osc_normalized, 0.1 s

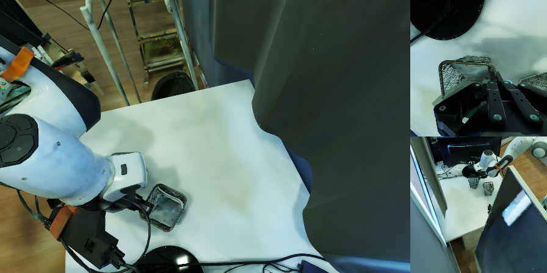R 653 200 107, 19 8 -98, -91 -36 -21, 5. Camera 801 272 628, -32 31 -89, 69 73 1

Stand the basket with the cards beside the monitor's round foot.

[0.000, 0.000, 0.000, 0.000, 0.000, 0.000, 0.91]
